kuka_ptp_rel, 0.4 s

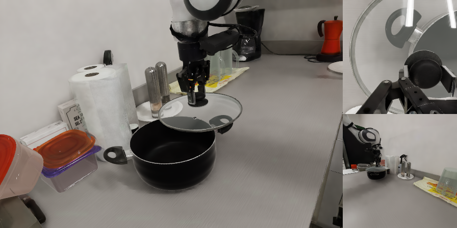R joints 7 20 1 -113 -3 132 12, 597 89 185, -3 -1 -100, 0 100 -1, 46. Camera 249 595 442, 60 -67 -44, -78 -62 -12

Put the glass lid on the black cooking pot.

PTP_REL {A1 2.75, A2 2.24, A3 0.99, A4 2.56, A5 -0.58, A6 -0.34, A7 3.69}
GRIP(5.8)
